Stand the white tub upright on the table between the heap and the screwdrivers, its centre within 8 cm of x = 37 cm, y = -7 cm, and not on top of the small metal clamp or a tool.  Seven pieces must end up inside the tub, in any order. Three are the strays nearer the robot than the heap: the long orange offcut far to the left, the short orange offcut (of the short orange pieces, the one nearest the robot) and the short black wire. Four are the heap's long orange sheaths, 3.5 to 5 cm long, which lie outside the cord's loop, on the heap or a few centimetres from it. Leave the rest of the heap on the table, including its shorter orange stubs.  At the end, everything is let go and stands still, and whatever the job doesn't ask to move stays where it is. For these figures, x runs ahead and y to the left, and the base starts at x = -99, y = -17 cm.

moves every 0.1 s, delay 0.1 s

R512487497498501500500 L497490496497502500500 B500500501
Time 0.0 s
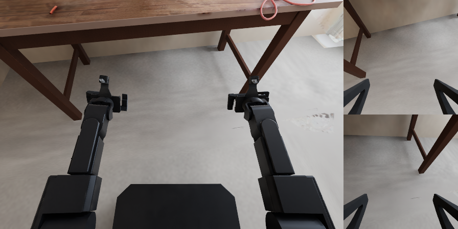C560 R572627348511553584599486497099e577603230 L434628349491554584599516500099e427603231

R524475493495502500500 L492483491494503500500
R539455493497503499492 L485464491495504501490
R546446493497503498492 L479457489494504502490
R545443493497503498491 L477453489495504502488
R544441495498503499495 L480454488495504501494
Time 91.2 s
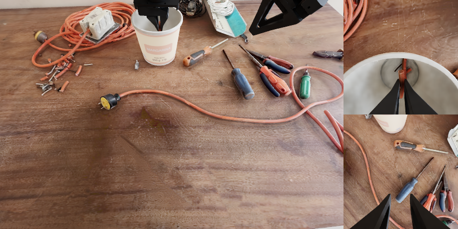C560 R539543324469591528567500574028e626495278 L491566362500597525600501497007e432500312

L502515501
L502514501e502515503
L502514502e502515503
L503517499497499499494
L501516500
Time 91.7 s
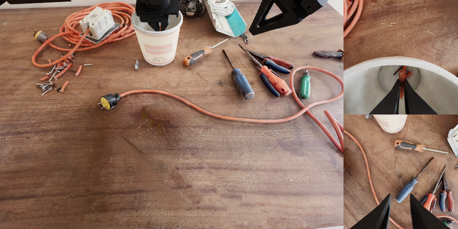C560 R539543324469591528567500574028e626495278 L491570362500597525600501497007e432504313

L501513500
L502511500499499500514
L501509500499499500511
L502508500498499500509
L501508500
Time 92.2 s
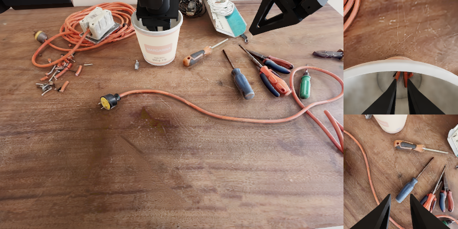C560 R539543324469591528567500574028e626495278 L491572362500597525600500497016e432506313

L501507500
L501508500
L502506500
L501504500
hold
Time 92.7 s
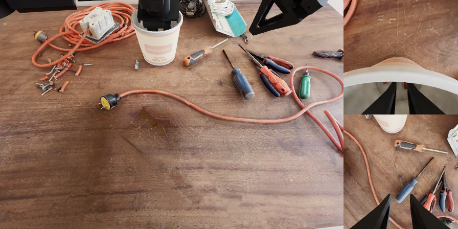C560 R539543324469591528567500574028e626495278 L492574362500597524600500498016e433507313

hold
hold
L500484499
L500467499
L498448501502502500500
L495436501504503500500
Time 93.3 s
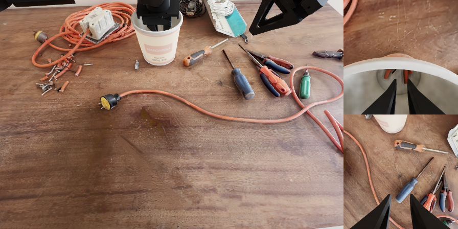C560 R539543324469591528567500574028e626495278 L492569361500598521600500499016e432504312

L484450494502503501500
L472467486499502501500
L464486482
L465493481498501501500
L468498479497502502500
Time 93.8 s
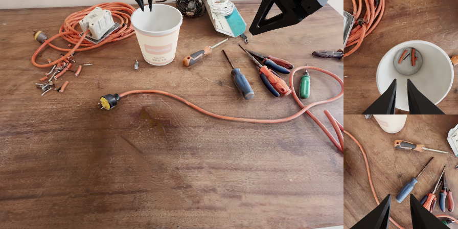C560 R539543324469591528567500574028e626495278 L482551358501598520600499497016e424491306

L468498480498502502500
L468500480498502501505
L467503479498502501505
L467507479498502501505
L469509479498503501500
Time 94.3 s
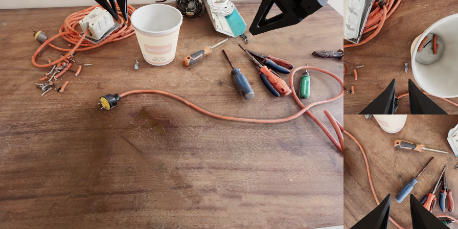C560 R539543324469591528567500574028e626495278 L467553350501599516600500496020e410490299

L470511480497502501500
L470514480497502501500
L471516480497502501500
L470517480497502502500e478501481
L471520480497502502500e480502482
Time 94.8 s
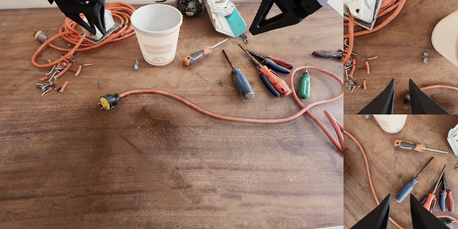C560 R539543324469591528567500574028e626495278 L454559343501599511600500493022e397492291

L471519479497502501500
L472517479497502500505
L470518479496501501505
L471520479496502501500
L472521479496502501500
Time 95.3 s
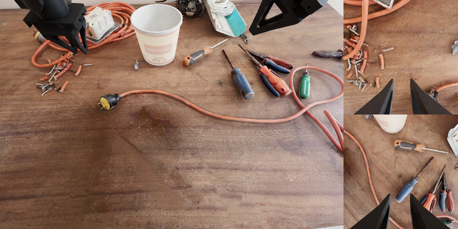C560 R539543324469591528567500574028e626495278 L440567336501600507600500490025e388495283

L473520479496501501500
L478517481497501501500
L483514484497501501500
L491509488
L492508489
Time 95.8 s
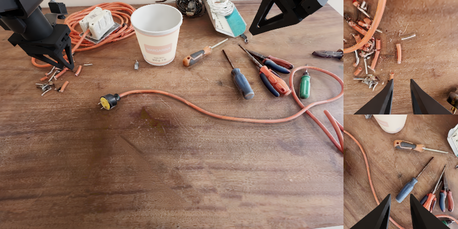C560 R539543324469591528567500574028e626495278 L430574330500600503599500489026e382498276

L491507489
L489509488498501500500
L492508489
L493507491
L493506491
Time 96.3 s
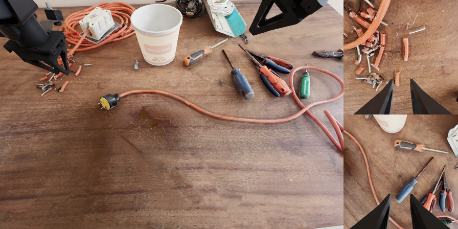C560 R539543324469591528567500574028e626495278 L426576328500600502599500488026e380499273

L492507490498501501500
L493507491
L496505493
L496503494
L497503494
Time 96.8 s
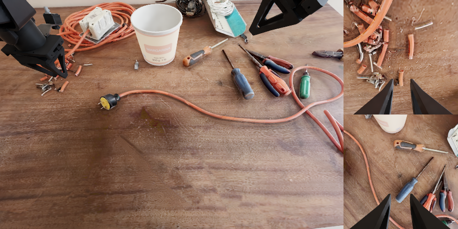C560 R539543324469591528567500574028e626495278 L424577327500600501599500487026e379500272

L497503494
L497503495
L497503495
L499502495
L501501497
L501500498
hold
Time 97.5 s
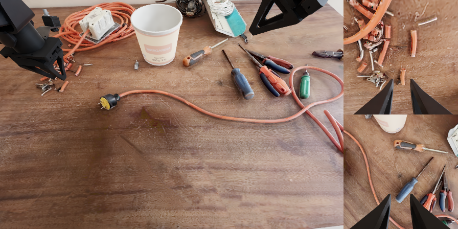C560 R539543324469591528567500574028e626495278 L424578326499600500599501487026e379500271

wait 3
L501502501
L502505501
L503506501500501500500
L504507501
L504507503500501500500
L505506503
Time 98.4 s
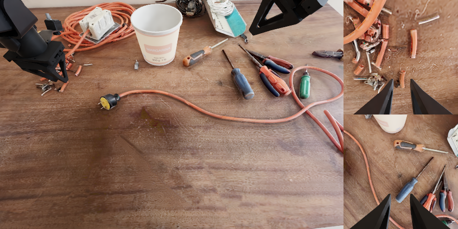C560 R539543324469591528567500574028e626495278 L424581325500600500599500487026e379501272

L504506503
L502506503
L501506502
L501505503e500507503
L501505504e500507503
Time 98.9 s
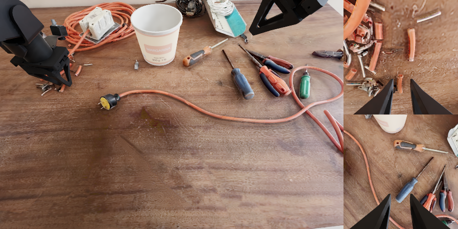C560 R539543324469591528567500574028e626495278 L425584325499600500599501486026e379502273

L503504505
L500500500500500500500
hold
hold
hold
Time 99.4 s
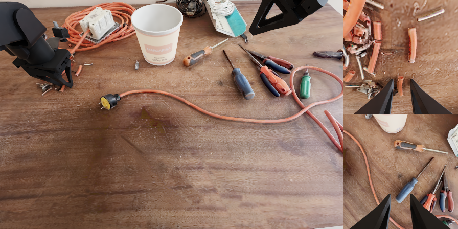C560 R539543324469591528567500574028e626495278 L425585325499600500599501485026e379504273

L501500502500500500474
L501500502500500500474
L500500502500499500487
L500499501500500500493
L500500501500500500493
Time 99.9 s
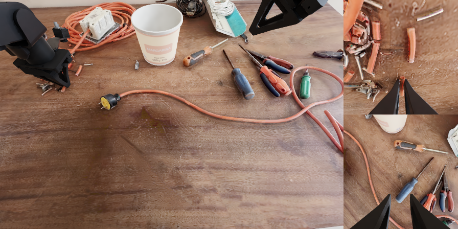C560 R539543324469591528567500574028e626495278 L425585325499600500599501485007e379503273

L500500501500500500493
L500482501
L500465500
L501468505503500499493
L502480506505500499493
L501493501
L502495500
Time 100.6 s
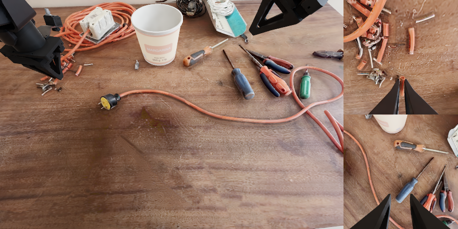C560 R539543324469591528567500574028e626495278 L424577325498600499599502486007e379501271

L502496500
L502495500
L501496500
L501496501
L500496501
L501497501
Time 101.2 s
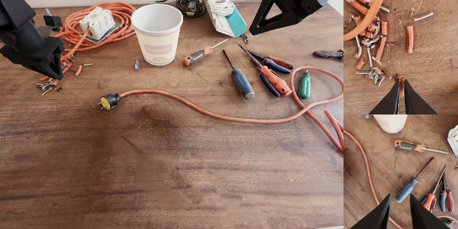C560 R539543324469591528567500574028e626495278 L425577324498600499599502486007e379500271

hold
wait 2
L510492506501501499493
L520486511502502499493
L529481516503504499493
L532481516503504500493
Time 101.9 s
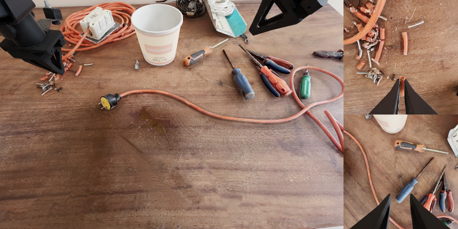C560 R539543324469591528567500574028e626495278 L428573327499600502599501485007e380499273

L529481515503503500493
L529481515502503499493
L529481516502503499493e520484519
L528481518503502499493e522482519
L524481520503501501493
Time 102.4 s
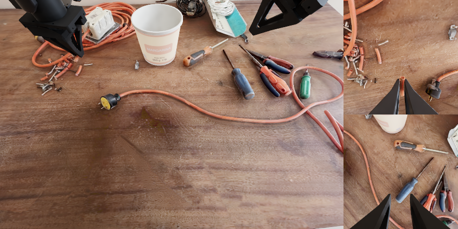C560 R539543324469591528567500574028e626495278 L444563333502600507598499479007e388494282

L522486517502501501493
L524485518502501500493
L526481519503501499493
L528481521503501499493
L528483520502501499493
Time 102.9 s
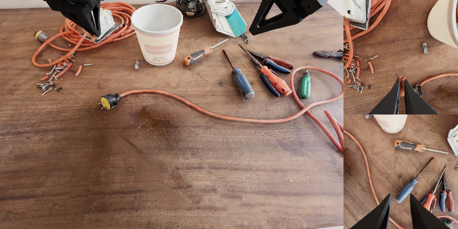C560 R539543324469591528567500574028e626495278 L456555340502599512597501475007e398488289

L529486520502501499493
L529487521503500499493e527488515
L530490521503500499493e529490516
L529491522503501500493
L529498521502501499493
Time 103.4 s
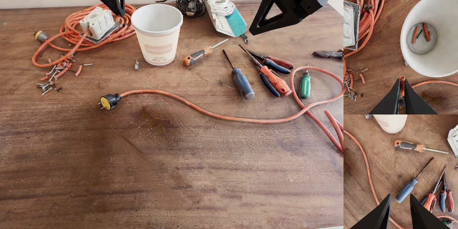C560 R539543324469591528567500574028e626495278 L471548348505598517596501471007e410484296

L530500522502500499493
L532504521502501499493
L532510520501501499493
L528519518500500499493
L525523518501500499493
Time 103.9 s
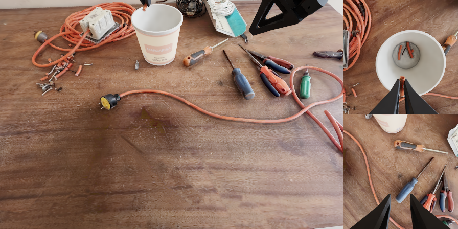C560 R539543324469591528567500574028e626495278 L486547356507597522595501468007e422484303

L517532513
L510538508
L504539505
L500536503
L499529502e501523507
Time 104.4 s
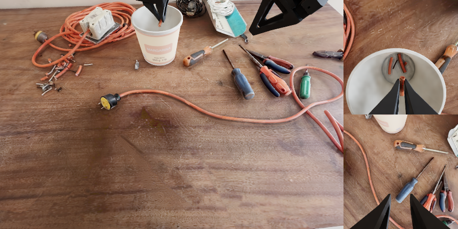C560 R539543324469591528567500574028e626495278 L493560360509597523594499466007e428492309

L498525502e501520506
L501523499
L500518502
L499514502
L499515502
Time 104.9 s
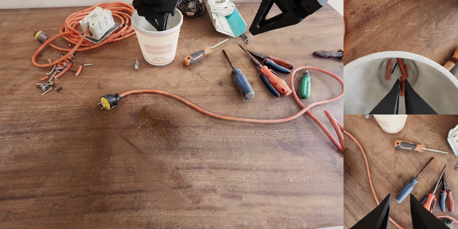C560 R539543324469591528567500574028e626495278 L493567360508597523594500466007e428498310

L499515502
L499516502
L499517502
L499516502
L499513501499499501514
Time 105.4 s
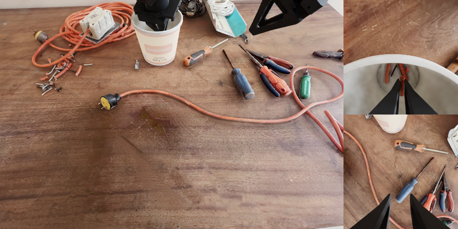C560 R539543324469591528567500574028e626495278 L493570361509597523594499467007e428500311

L500510501500499501510
L500509501500500501508
L500509499
L500509499
L500509499
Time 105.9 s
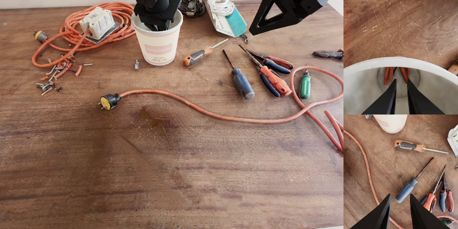C560 R539543324469591528567500574028e626495278 L493571361509597524594500467016e428501311

L500508499
L499505500
L498502502
L498501502
hold
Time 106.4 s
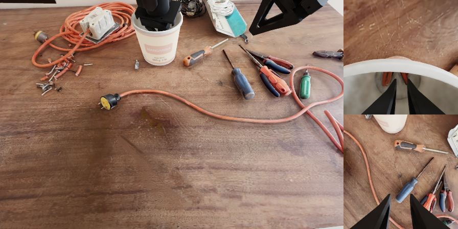C560 R539543324469591528567500574028e626495278 L493573361508597523594500467016e429502311

hold
hold
L500483500
L500465500
L497446500
L493433500503500498500
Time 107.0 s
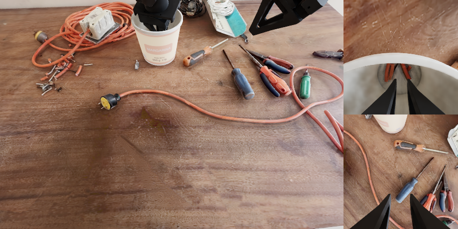C560 R539543324469591528567500574028e626495278 L492568360506598521594501467016e428499310

L483447495503501497500
L473465489503502497500e464487481
L480483488e473496487
L482490487502503498500
L480493483502505499500
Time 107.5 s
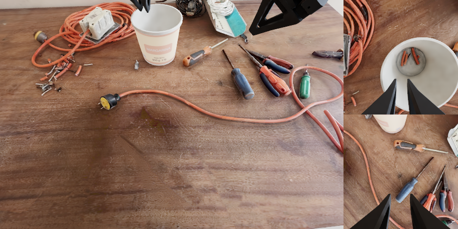C560 R539543324469591528567500574028e626495278 L482552359508597524595501468016e417490303

L469494481502504499500
L463493484503502498500
L466496483503503499500
L467499482503503500500
L468501481503503499500
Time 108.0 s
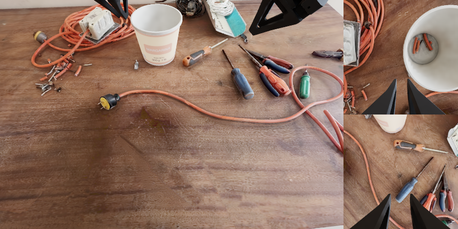C560 R539543324469591528567500574028e626495278 L468553352511596526593500463016e403492295

L468501481503503499500
L467504481502503499500
L469506481502503499500e469513471
L469507481502502499500e470515470
L472510479501503497500
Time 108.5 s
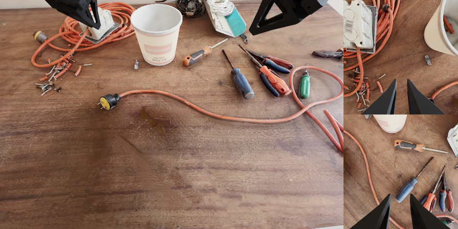C560 R539543324469591528567500574028e626495278 L451556346512595530591501459016e388495282

L472508481502503498500
L470508481502502499500
L470510481502502499500
L470513479501502498500
L469512479
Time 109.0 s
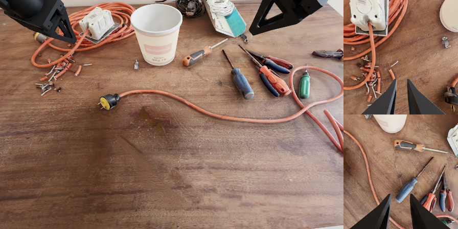C560 R539543324469591528567500574028e626495278 L436561339516593533589501455016e377501268

L468512480501502499500
L470512481
L469512481500501499500
L480507489e491509478
L481509493501498499500e494509483
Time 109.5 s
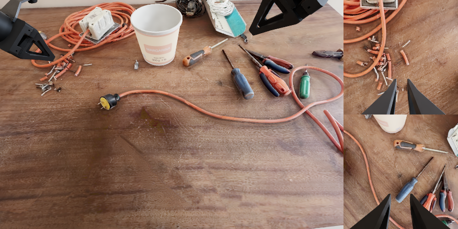C560 R539543324469591528567500574028e626495278 L422567331518593533587500451016e370504253

L483509497503500498500
L480507496
L483504497
L493506500
L498509502
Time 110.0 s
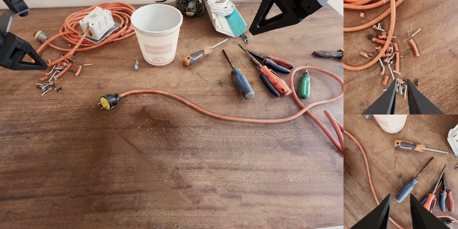C560 R539543324469591528567500574028e626495278 L416571330520592535587500450016e368507248

L497511501
L498509502
L500507503
L500507502
L500507501
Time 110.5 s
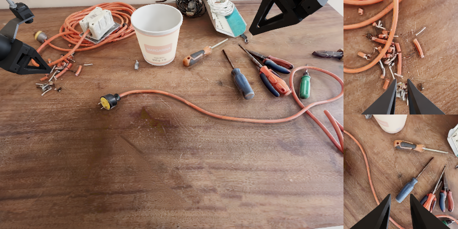C560 R539543324469591528567500574028e626495278 L415576330520592535587500451016e368508249

L500507501
L500504501
hold
hold
hold
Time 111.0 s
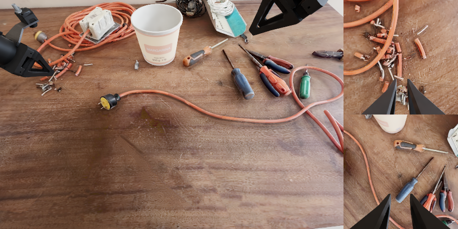C560 R539543324469591528567500574028e626495278 L415578331520592535587500451016e368508251

hold
L500502502
L501504504
L501507504
L501508504
L500507504500500500500
L500506504
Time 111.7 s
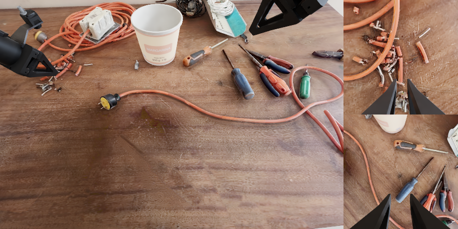C560 R539543324469591528567500574028e626495278 L416580333520591535587500451016e369509253

L500504502
hold
hold
hold
L501502499
L502504500
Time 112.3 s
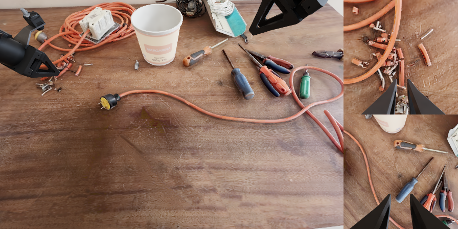C560 R539543324469591528567500574028e626495278 L416581334520591535587500451016e369509254

L503505500
L503505501
L501504501
L501504501
L500503501
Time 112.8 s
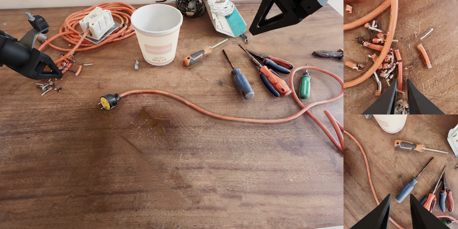C560 R539543324469591528567500574028e626495278 L417584334520591535587500451016e370509256

L501504500
L500504501
L500500500
hold
L500499500
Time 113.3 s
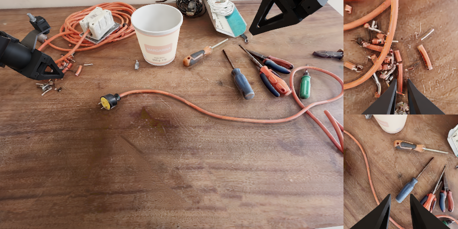C560 R539543324469591528567500574028e626495278 L417584334521591536587500451016e370510256

L500498500
L500497500
L500496500
L500495501
L501494502
L500493502
L500494502
L500495502
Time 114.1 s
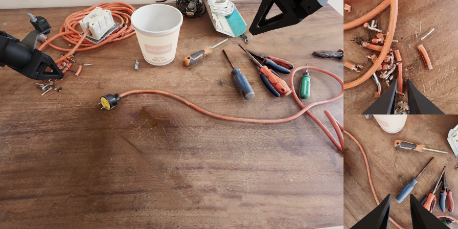C560 R539543324469591528567500574028e626495278 L417584334520592535587500451016e370510256

L500496502502500499500
L500497502
L500496501501499499484
L500497501501499500484
L500496501501500500495
L500502497
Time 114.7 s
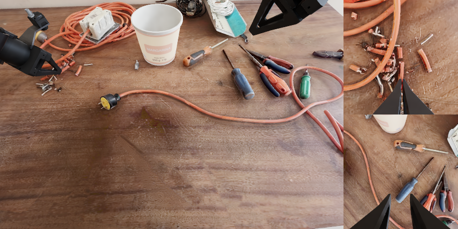C560 R539543324469591528567500574028e626495278 L417582335520591537587500451002e370509256

L500501498
hold
L499483498
L500464498
L501466502
L505476506506501498499
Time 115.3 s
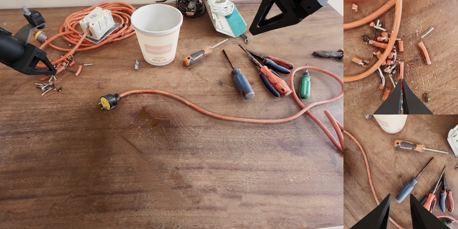C560 R539543324469591528567500574028e626495278 L416579334518592533588500452001e370508255

L506491500
L506493499
L505493500
L504493500
L503493500
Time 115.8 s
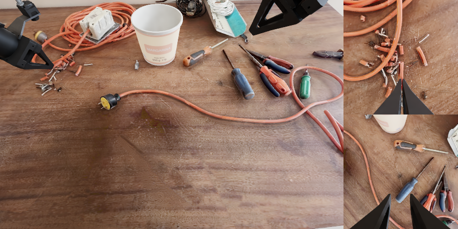C560 R539543324469591528567500574028e626495278 L416576334519592535587500451001e369508253

L502494501
L502495501
L501497501
hold
hold
